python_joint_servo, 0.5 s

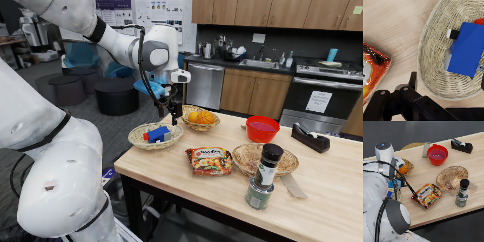R joints -38 -29 49 -146 26 125 6, 411 86 123, 1 -1 -100, 24 97 -1, 85. Camera -109 -322 497, 73 48 -49, 56 -83 2
arm.servo_j([-0.665, -0.508, 0.854, -2.550, 0.449, 2.187, 0.109])
arm.gripper.move(0.085)

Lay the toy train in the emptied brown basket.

arm.servo_j([-0.725, -0.422, 0.978, -2.497, 0.447, 2.227, 0.321])
arm.gripper.move(0.084)
